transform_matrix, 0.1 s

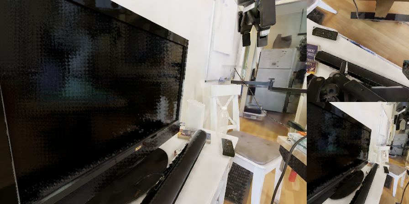R 51 334 480, 16 -22 -96, -98 -10 -14, 88. Camera -453 505 410, 95 22 -22, 23 -97 4
matrix: 0.067 -0.984 0.165 0.051 -0.969 -0.104 -0.225 0.334 0.238 -0.144 -0.960 0.480; gripper: 0.088

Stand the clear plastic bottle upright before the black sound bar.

matrix: 0.052 -0.987 0.152 0.086 -0.979 -0.081 -0.186 0.329 0.195 -0.139 -0.971 0.462
